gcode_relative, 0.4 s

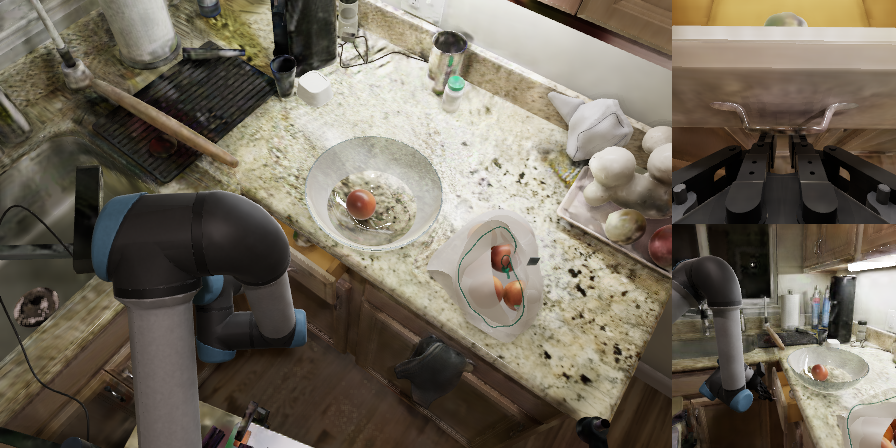R 481 252 -138, 59 -17 -79, -28 -96 -1, 13. Camera 20 -93 1010, 48 18 -86, 36 -93 0

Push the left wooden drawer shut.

G91 G1 X22.9 Y-6.8 Z0.0 A-0.2 B-0.6 C0.3 S13.2
